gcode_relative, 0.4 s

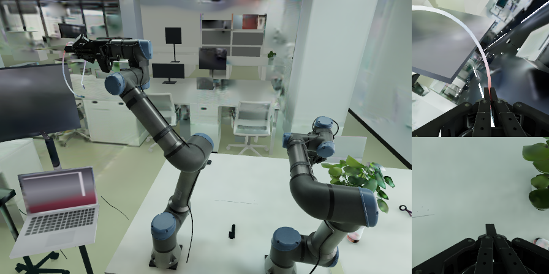R 399 -448 360, 31 -4 -95, -13 -99 0, 0. L 107 636 981, -19 98 0, -56 -11 82, 3. Camera -836 -41 1103, 89 13 -44, 14 -99 0

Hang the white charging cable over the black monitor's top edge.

T1 G91 G1 X0.0 Y0.0 Z0.0 A0.0 B0.0 C0.0 S0.4
T2 G91 G1 X-14.7 Y17.6 Z6.4 A0.1 B0.0 C1.8 S0.0
